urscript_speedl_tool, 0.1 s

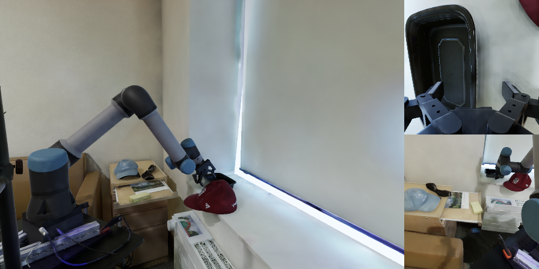R 48 446 1192, 45 86 24, -77 51 -39, 85. Camera 530, 0 13 99, 100 -2 0

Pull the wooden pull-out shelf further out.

speedl(in_tool([0.001, 0.002, -0.167, 0.00, -0.01, -0.03]), a=5)
rq_move(0)
